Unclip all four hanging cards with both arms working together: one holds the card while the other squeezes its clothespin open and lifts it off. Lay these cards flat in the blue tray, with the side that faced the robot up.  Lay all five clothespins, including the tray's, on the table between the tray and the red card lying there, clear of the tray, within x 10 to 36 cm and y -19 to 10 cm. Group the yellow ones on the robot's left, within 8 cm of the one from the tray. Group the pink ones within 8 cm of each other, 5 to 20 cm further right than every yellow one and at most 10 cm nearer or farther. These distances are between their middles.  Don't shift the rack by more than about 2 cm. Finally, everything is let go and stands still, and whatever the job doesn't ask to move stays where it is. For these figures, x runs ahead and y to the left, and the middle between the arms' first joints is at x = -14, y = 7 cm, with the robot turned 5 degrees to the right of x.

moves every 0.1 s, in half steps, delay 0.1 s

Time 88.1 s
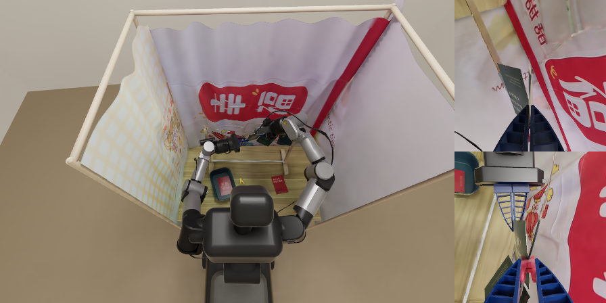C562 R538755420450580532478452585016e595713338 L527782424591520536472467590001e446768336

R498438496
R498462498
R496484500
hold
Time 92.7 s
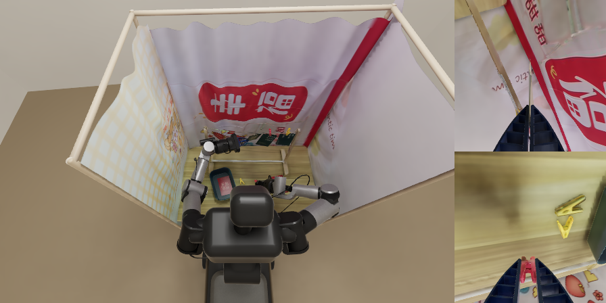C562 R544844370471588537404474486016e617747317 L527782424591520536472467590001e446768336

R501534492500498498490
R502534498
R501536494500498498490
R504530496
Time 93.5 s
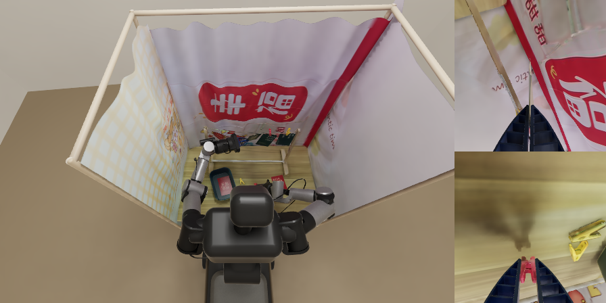C562 R544855368471588537404476483016e615755316 L527782424591520536472467590001e446768336

R502516498
R502516496
R502512498
R502506498500498498531
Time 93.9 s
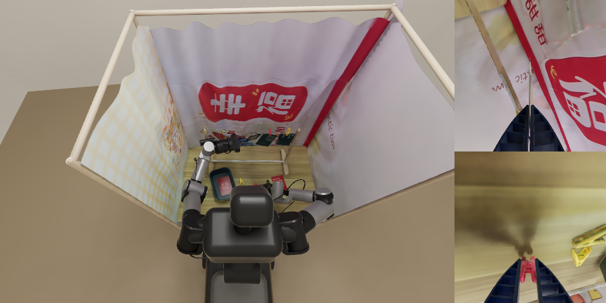C562 R544858368471588537404476483016e614757315 L527782424591520536472467590001e446768336

R502502500500498498531
R500502500500500500523
R500500500500500500505
hold
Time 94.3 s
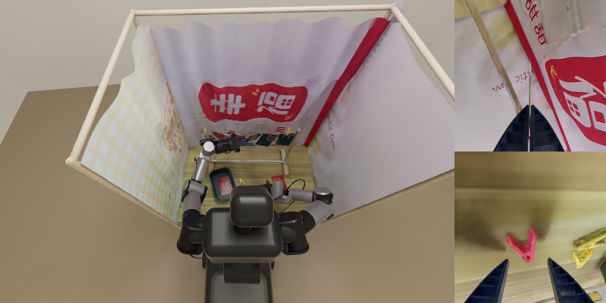C562 R544858368471588537404477482045e614757315 L527782424591520536472467590001e446768336

hold
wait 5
R509460493500504502500
R519418488498508504500
R517402507497518510500
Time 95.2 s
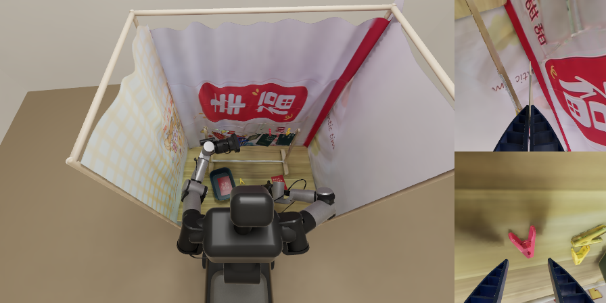C562 R546853366472589537404476485045e616753315 L527782424591520536472467590001e446768336

R512406523495526514500
R513410531495528514500
R513410533495530516500
R513412535495532516500
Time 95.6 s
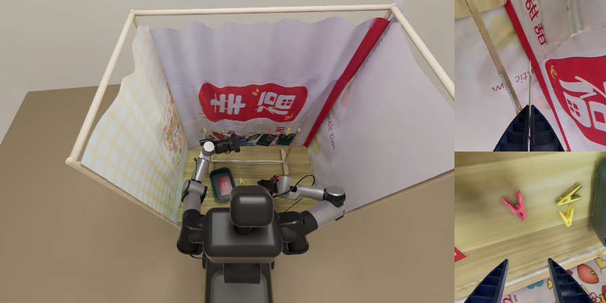C562 R549835369470588537406466505045e622741313 L527782424591520536472467590001e446768336

R513412535493532517500
R513410535493532517500
R515410539495532516500
R513410537495530516505
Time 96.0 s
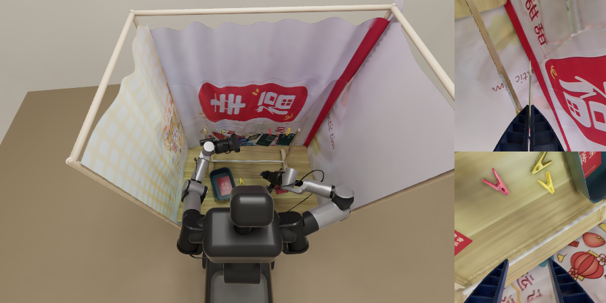C562 R552817375468586539416455530045e624730310 L527782424591520536472467590001e446768336

R515410535495532516505
R515410537495532516500e505472486
R515412537495532514500e503476488
R517412537493534517500
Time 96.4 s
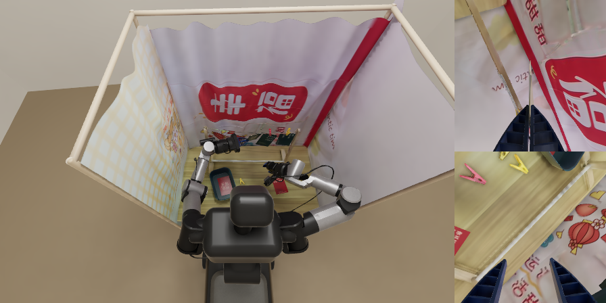C562 R555800381467585542432448552049e625722308 L527782424591520536472467590001e446768336

R515410535493532517500
R517408539495532516500
R515410537495532516500
R516410541495530514500
